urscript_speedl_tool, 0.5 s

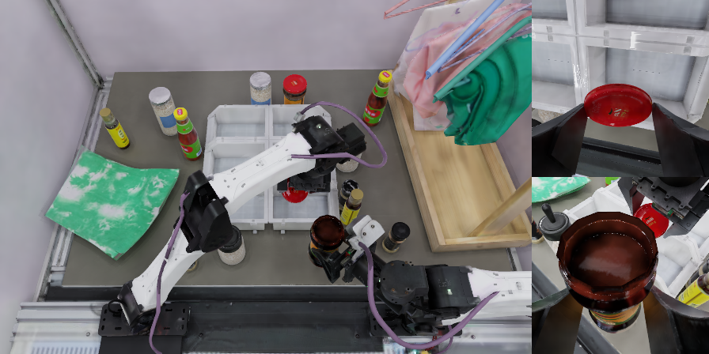R 108 776 288, -66 18 73, 75 1 67, 57. L 53 832 446, -21 89 39, 98 21 5, 65. Camera 969, -2 87 49, 100 2 0

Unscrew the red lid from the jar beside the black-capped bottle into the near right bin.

speedl(in_tool([0.001, 0.000, -0.001, 0.00, 0.01, 0.01]), a=5) # right
rq_move(206) # right
speedl(in_tool([-0.001, 0.000, 0.002, 0.00, -0.01, 0.01]), a=5) # left
rq_move(183) # left
